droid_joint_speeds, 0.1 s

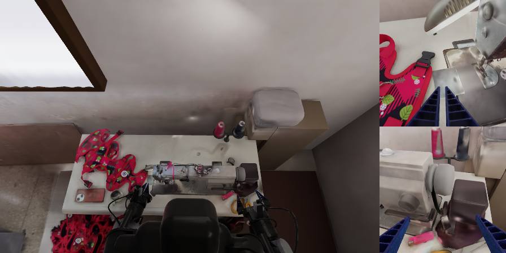R joints 63 -47 -9 -139 6 -7 -47, 240 -313 180, 90 23 -36, 24 -97 -1, 100. L joints 32 26 -12 -116 16 8 90, 312 243 39, 88 -18 -44, -20 -98 0, 10. Camera 64 -34 1297, 45 2 -89, 1 -100 -1

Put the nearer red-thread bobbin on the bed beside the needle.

[-0.75, -0.74, 0.64, -0.21, -0.40, 1.46, 0.31, 0.14, 0.44, 0.49, 0.66, -1.08, 0.36, 0.99, -0.37, 0.51]
